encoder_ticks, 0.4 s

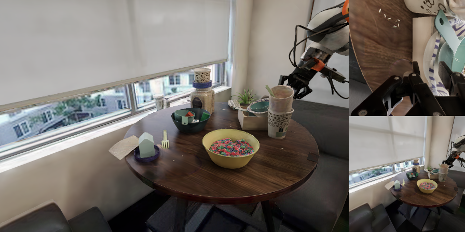R joints -13 1 -20 -116 32 119 5, 540 -234 108, 35 33 -88, 71 51 48, 34. Camera 302 622 387, 68 -63 -38, -70 -71 -7
1899,2055,1815,727,2417,3403,2104,34

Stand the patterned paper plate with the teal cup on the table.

1907,2055,1824,696,2429,3454,2082,34
